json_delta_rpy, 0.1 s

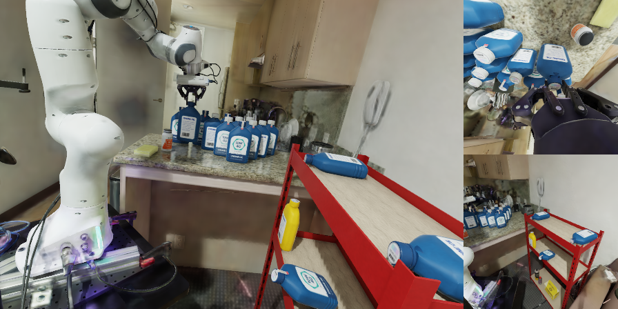R 557 260 245, 37 29 -88, -74 67 -9, 36. Camera -196 -661 342, 75 61 -27, 66 -74 15

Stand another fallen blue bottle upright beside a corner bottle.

{"arm": {"position": {"x": 7.6, "y": 3.7, "z": -4.9}, "rotation": {"roll": -0.1, "pitch": 0.0, "yaw": 0.0}, "grip": 0.00}}
